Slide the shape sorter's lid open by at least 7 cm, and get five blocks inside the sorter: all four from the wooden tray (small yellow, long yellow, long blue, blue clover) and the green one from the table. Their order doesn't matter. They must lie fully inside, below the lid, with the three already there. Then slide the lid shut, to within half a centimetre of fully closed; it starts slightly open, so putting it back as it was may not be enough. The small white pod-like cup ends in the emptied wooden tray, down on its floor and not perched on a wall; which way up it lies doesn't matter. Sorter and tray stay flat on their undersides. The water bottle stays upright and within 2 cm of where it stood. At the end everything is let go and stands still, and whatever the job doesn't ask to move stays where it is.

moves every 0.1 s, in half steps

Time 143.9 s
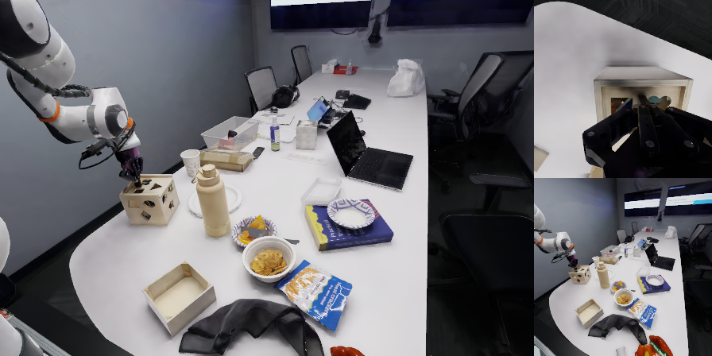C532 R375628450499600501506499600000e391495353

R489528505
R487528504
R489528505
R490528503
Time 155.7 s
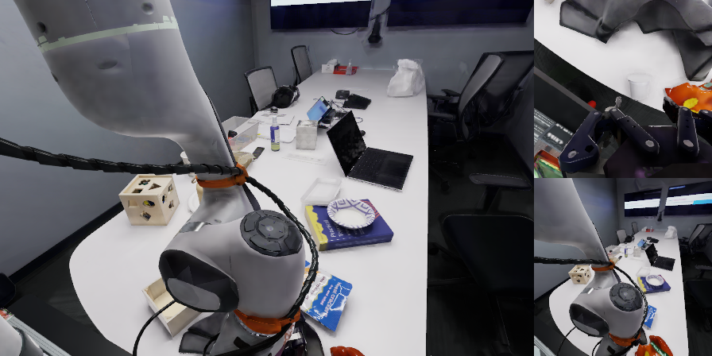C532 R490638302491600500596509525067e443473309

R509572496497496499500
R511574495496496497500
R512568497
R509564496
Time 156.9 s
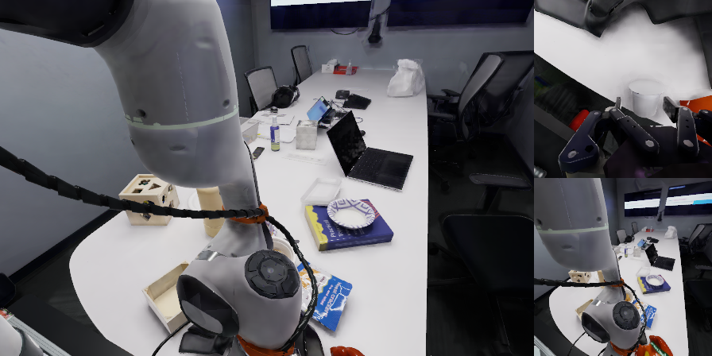C532 R489655302490600500596510526067e458486309

R506526499
R509520500
R509516500
R509512500
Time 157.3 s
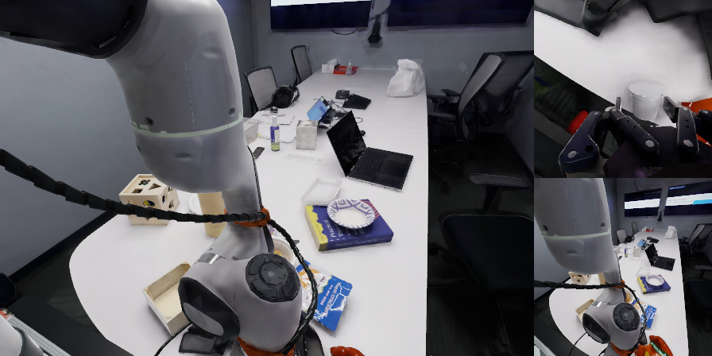C532 R489656302490600500596510526067e460487309

R506512499
R506512499
R504512500
R504510498
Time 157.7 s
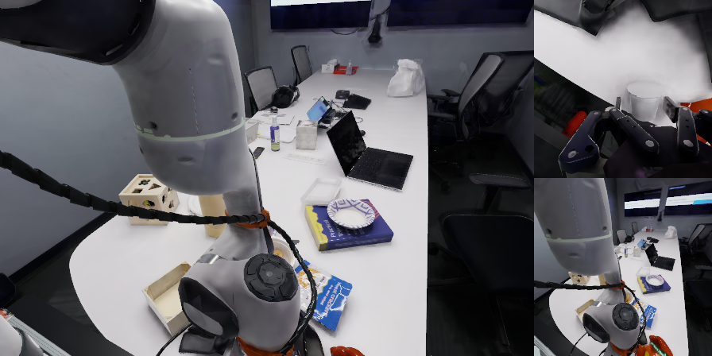C532 R489657302491600499596509527067e461488309

R502506499
hold
hold
R501496502
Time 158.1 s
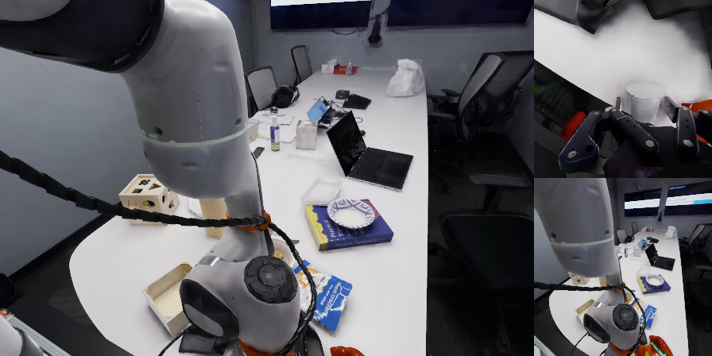C532 R490658302492600499596508527067e461489309

R500496500
R500496500
R498496501
R498496501
R498496501
R498496501
R498496501500500500460
R498496501500500500460
R498496501500500500460
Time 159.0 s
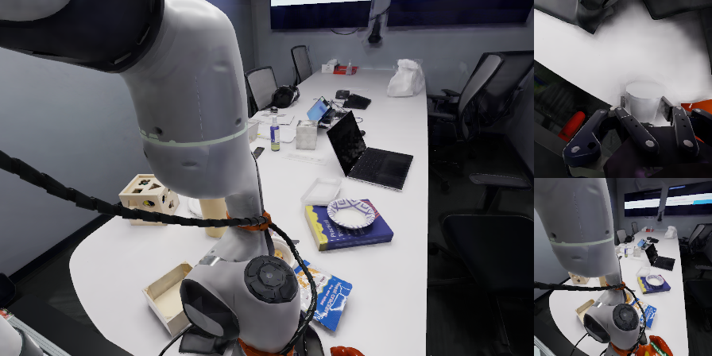C532 R490658302492600499596508527051e461489309

R498496501500500500460
R498496501501500502460
R498498501501500502460
R497498499499500503460
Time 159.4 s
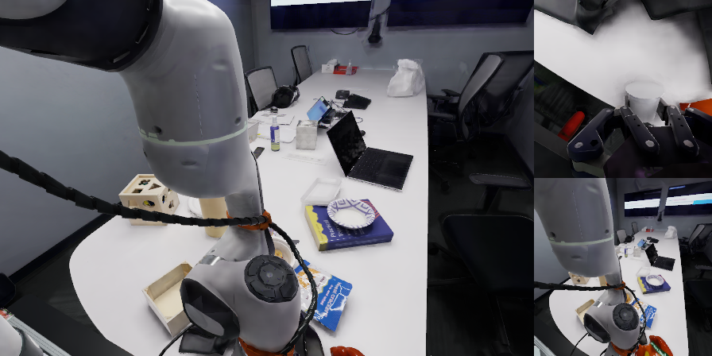C532 R490658302492600499596508527043e461489309

R496498500499500503460
R496498500
hold
hold
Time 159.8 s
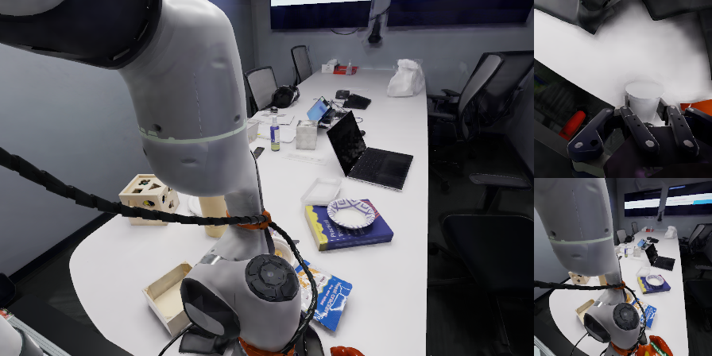C532 R490658302491600498596509527043e461489310

hold
R497468499
R495438498500502504490
R499394503
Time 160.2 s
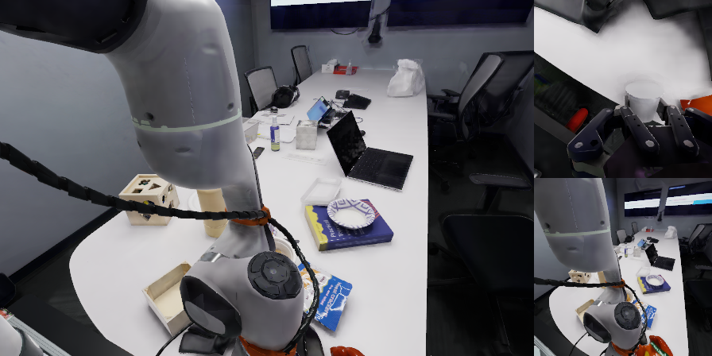C532 R490654301490599498596511527043e456486311

R502358508
R487342528501500497490
R466338545
R441378562503500496490
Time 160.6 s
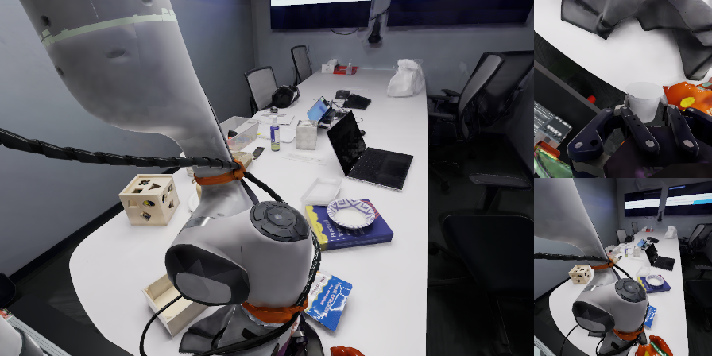C532 R490633303490599496596511528043e439472310

R426416571505500496490
R420448574504498494490
R445470551502498495490
R454482551503500492490
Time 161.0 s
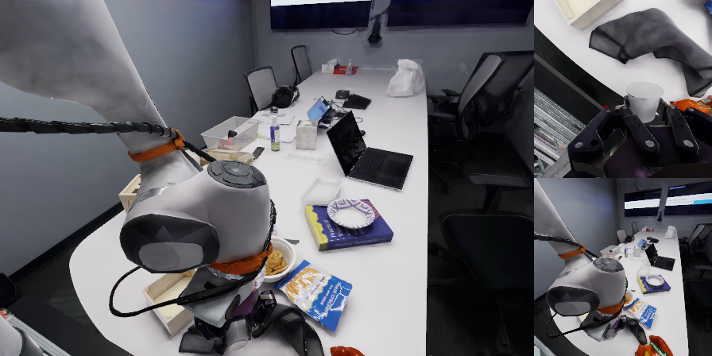C532 R478625313489599497595511529043e425464301

R459490553502500490490
R456494561500500487490
R469496550500498487490
R465496557503498488490
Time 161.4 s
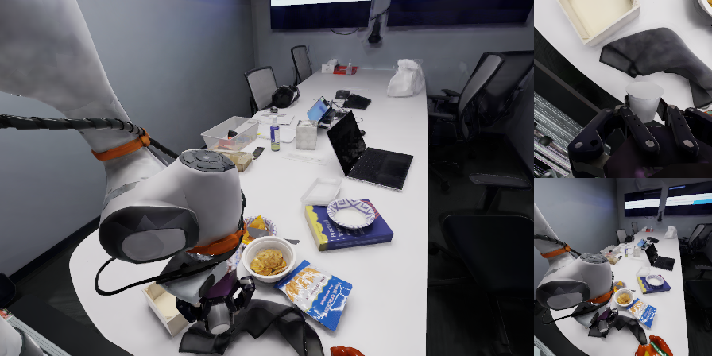C532 R469625320491599496595510530043e421462299

R463494562503498488490
R457494572505498487490
R468494562505498487490
R465496566506498488490
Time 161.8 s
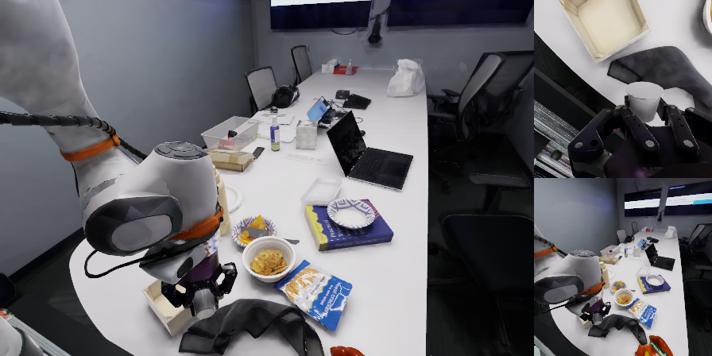C532 R460625328493600496595508531043e419461298

R462496569504498489490
R455496577503498488490
R465496566504498489490
R461496567506500488490
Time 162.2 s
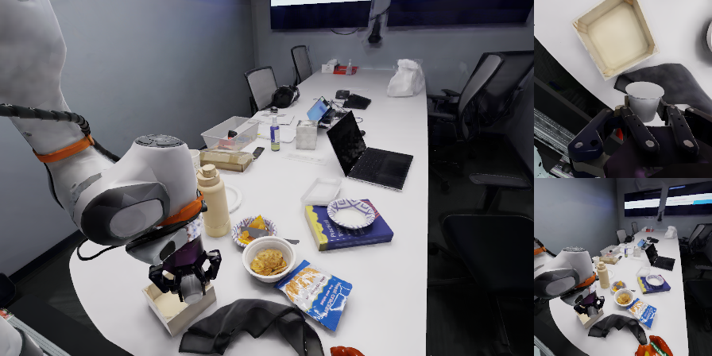C532 R452625336496600495595505532043e417461300

R459496571506500488490
R451496579506498488490
R461496567506498490490
R460510568507498492490
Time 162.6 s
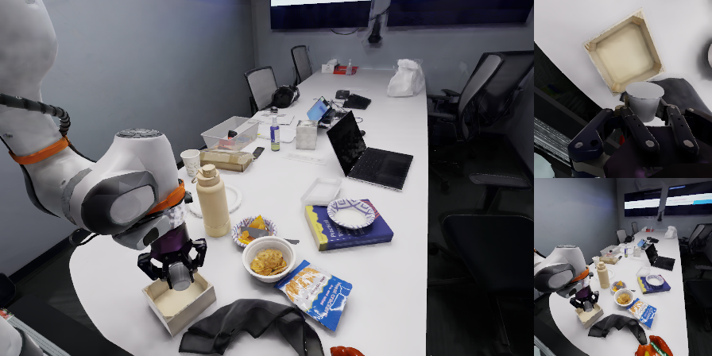C532 R444625344499600496594502533043e415461302

R457524567507498492490
R451538573505498493490
R463538558504500494490
R477562544503500496490
